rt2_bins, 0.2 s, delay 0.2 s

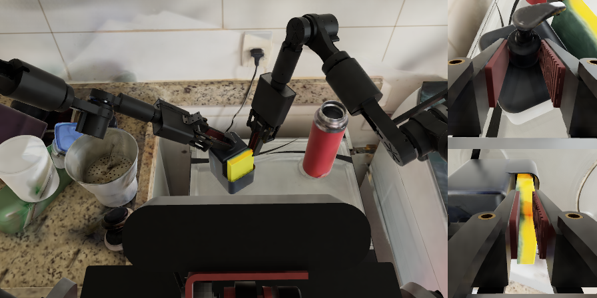R 535 -64 84, -11 23 -97, -82 -57 -4, 11. L 562 19 84, 15 -75 -65, -98 -19 -2, 28. Camera -152 12 941, 63 1 -78, -1 -100 -2

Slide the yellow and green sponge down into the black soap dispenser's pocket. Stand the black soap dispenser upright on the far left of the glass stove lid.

0 128 128 118 128 128 128 255 128 128 128 128 128 128 255
